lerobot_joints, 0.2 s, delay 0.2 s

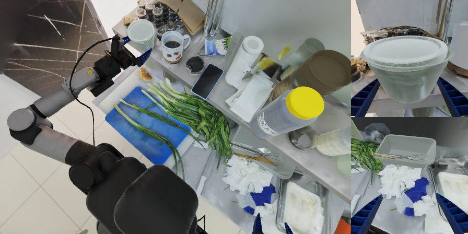R joints 62 -48 -69 -129 57 -58 45, 239 -422 230, 75 29 -60, 35 -93 -1, 102. L joints 51 85 51 -117 -11 4 -13, 475 457 362, 99 -10 -7, -10 -99 0, 102. Camera 139 -13 1014, 24 19 -95, 63 -78 0
{"right_j1.pos": 61.5, "right_j2.pos": -47.7, "right_j3.pos": -69.4, "right_j4.pos": -128.9, "right_j5.pos": 57.1, "right_j6.pos": -57.9, "right_j7.pos": 44.9, "right_grip.pos": 100, "left_j1.pos": 51.2, "left_j2.pos": 85.3, "left_j3.pos": 51.2, "left_j4.pos": -116.7, "left_j5.pos": -11.2, "left_j6.pos": 3.6, "left_j7.pos": -12.5, "left_grip.pos": 100}

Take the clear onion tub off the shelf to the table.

{"right_j1.pos": 61.5, "right_j2.pos": -47.7, "right_j3.pos": -69.4, "right_j4.pos": -128.9, "right_j5.pos": 57.1, "right_j6.pos": -57.9, "right_j7.pos": 44.9, "right_grip.pos": 100, "left_j1.pos": 48.5, "left_j2.pos": 86.8, "left_j3.pos": 48.7, "left_j4.pos": -115.4, "left_j5.pos": -11.3, "left_j6.pos": 4.2, "left_j7.pos": -12.8, "left_grip.pos": 100}
